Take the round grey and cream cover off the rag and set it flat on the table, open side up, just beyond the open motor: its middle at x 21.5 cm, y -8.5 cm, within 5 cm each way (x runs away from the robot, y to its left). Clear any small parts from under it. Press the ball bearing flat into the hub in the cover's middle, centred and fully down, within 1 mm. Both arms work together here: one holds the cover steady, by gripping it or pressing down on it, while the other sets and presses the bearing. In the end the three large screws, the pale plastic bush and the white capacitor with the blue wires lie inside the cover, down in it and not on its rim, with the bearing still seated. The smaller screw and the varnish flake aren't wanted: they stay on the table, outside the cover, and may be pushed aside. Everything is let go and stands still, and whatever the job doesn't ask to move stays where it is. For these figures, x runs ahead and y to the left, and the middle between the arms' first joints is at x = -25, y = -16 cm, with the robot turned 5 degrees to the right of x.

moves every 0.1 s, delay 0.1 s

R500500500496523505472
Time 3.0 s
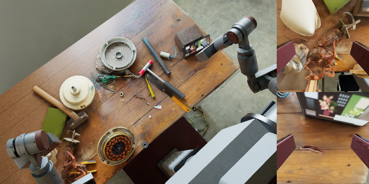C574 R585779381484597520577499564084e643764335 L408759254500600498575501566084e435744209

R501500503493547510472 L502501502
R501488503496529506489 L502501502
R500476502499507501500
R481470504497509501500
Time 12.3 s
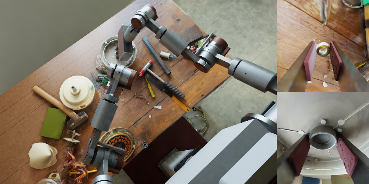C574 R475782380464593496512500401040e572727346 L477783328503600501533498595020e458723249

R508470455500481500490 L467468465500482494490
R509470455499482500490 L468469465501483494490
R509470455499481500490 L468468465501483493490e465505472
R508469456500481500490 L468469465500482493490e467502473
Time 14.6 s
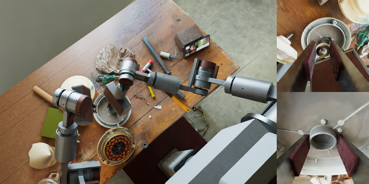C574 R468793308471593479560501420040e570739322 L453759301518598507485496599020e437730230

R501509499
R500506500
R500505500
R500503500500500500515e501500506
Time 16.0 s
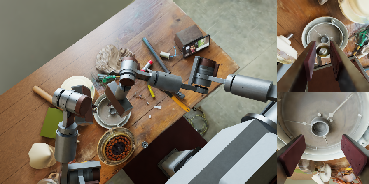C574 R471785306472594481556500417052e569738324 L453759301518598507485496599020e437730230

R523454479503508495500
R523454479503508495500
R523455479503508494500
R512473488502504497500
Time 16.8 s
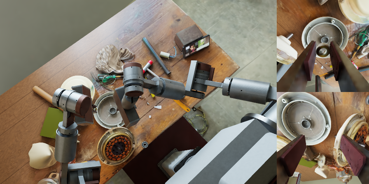C574 R483761295479597491542500409051e564733317 L453759301518598507485496599020e437730230

hold
hold
R504505497e504506497
R514520490e513518490
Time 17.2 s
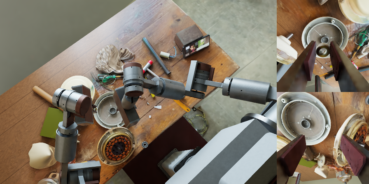C574 R483761295479597490542500409051e565735316 L453759301518598507485496599020e437730230

R526535479501501499500e525532481
R538545467e535540471
R546547457e544544464
R550542452e548540460
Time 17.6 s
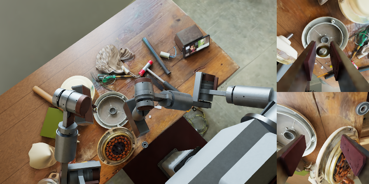C574 R496776284480598491542500409051e576747307 L453759301518598507485496599020e437730230

R548532452e545532460
R539521460499500500500e538522467
R524511474e524513479
R510505490e510505492
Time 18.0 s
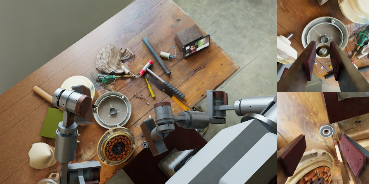C574 R513787267480597491542500409051e592759293 L453759301518598507485496599020e437730230

R502501498
hold
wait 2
R498506501499500500495
R496511501499499500495
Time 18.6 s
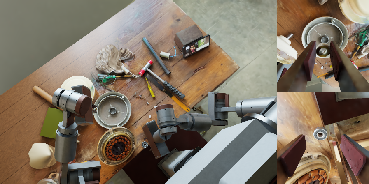C574 R514788265479597490541500409050e594760291 L453759301518598507485496599020e437730230

R495513501e507501482
R495513501e508501476
R496511499
R497511499
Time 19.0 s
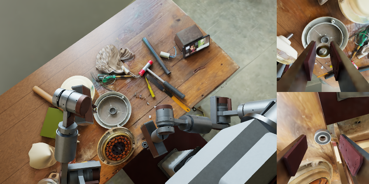C574 R513794266480597490542500409047e597761286 L453759301518598507485496599020e437730230

R497512499e506500487
R497513499e506500484
R499508499500501500460
R500502499500500500460
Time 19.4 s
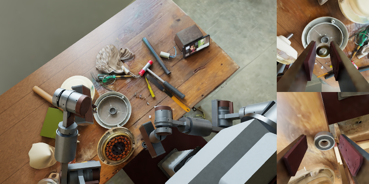C574 R511798266480597490542500409039e599761283 L453759301518598507485496599020e437730230

R500500500500500500470
R500500500500500500470
R500500500500500500470
R500487500
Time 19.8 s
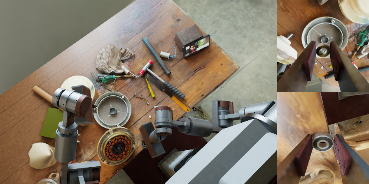C574 R511799265480597490542500409031e598761283 L453759301518598507485496599020e437730230

R500475500
R494470519500494500490
R488468538500488500490
R485467545500487501490
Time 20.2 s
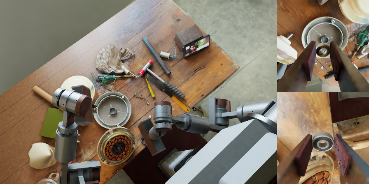C574 R510788270480597488548499412031e593758286 L453759301518598507485496599020e437730230

R486467547500487500490
R492481526500493500490e483490535
R497494507e495497518
hold
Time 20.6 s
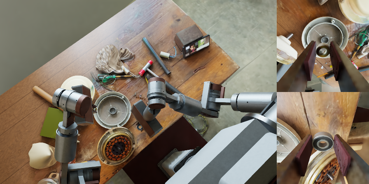C574 R505778284482597485560499420031e583754301 L453759301518598507485496599020e437730230

hold
hold
hold
hold
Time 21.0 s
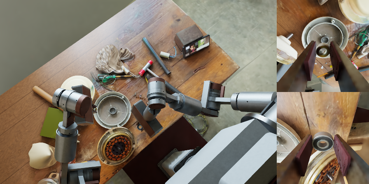C574 R505778285482597486560500420031e583754301 L453759301518598507485496599020e438732229

L503510503501496498490e506509496
L509537508502488494490e523530488
L515565509502480490490e542549479
L517581502500476490490e553554471
L517579493499477491490e553547470
